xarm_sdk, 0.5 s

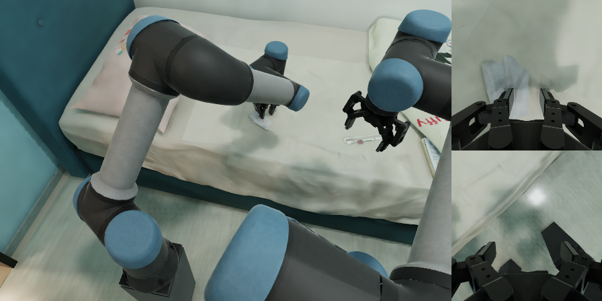R 323 -250 312, -2 -1 -100, -68 -74 2, 85. L 649 -7 26, 0 0 -100, 65 -76 0, 36. Camera -194 1 864, 59 11 -80, 19 -98 0
right.set_servo_cartesian([323.4, -250.2, 312.1, 178.7, 0.4, -42.6])
right.set_gripper_position(849)
left.set_servo_cartesian([648.6, -7.3, 26.3, 179.9, 0.1, 40.3])
left.set_gripper_position(359)

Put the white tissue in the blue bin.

left.set_servo_cartesian([647.1, -6.6, 25.3, 180.0, 0.1, 40.3])
left.set_gripper_position(0)
